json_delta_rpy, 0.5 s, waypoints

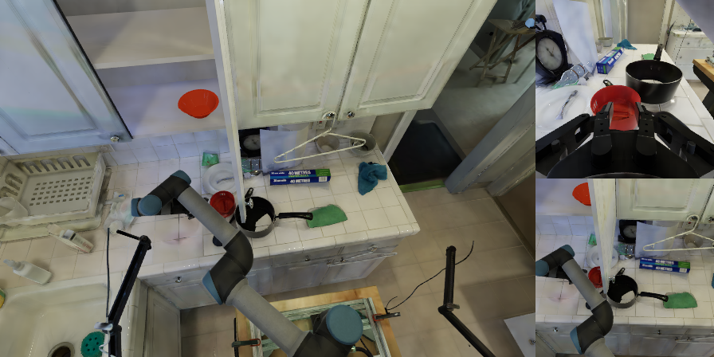R 579 445 117, 13 -91 -40, -99 -13 -3, 35. Camera -95 265 1245, 56 -9 -82, -16 -99 0

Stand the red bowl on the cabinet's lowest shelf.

{"arm": {"position": {"x": -28.0, "y": -54.2, "z": -24.2}, "rotation": {"roll": 1.9, "pitch": -4.3, "yaw": -22.4}, "grip": 0.35}}
